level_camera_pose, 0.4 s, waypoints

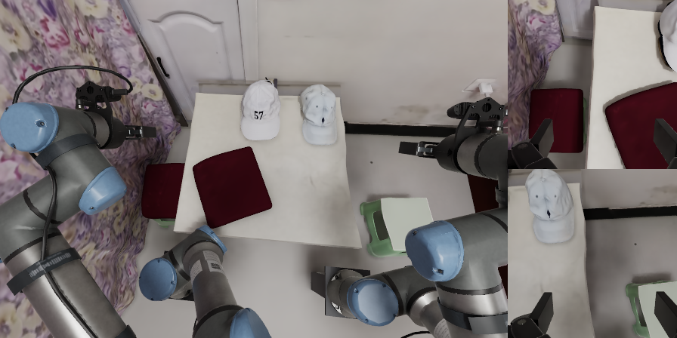R 388 569 259, 3 87 48, 99 2 -10, 88. L -343 583 324, 3 89 45, 100 -3 0, 88. Camera 1485, -4 94 35, 100 4 0
R597642315503587548599502490088 L414646331503589545600497500088

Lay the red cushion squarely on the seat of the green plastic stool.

L414663328497594535590487542088
